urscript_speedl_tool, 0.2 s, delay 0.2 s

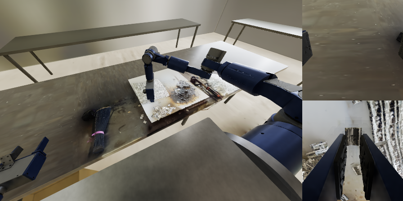R 10 528 453, 9 100 -1, 3 1 100, 12. L -529 459 125, -40 36 85, 91 1 42, 86. Base. Head -25 50. Camera 594, 0 76 65, 100 0 0

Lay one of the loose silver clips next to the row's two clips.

speedl(in_tool([0.009, 0.013, 0.011, -0.06, 0.19, -0.65]), a=5) # right
rq_move(236) # right
speedl(in_tool([0.000, 0.000, 0.000, 0.00, 0.00, 0.00]), a=5) # left
rq_move(0) # left
set_base([0.000, 0.000, 0.00])
set_head([0.00, 0.00])
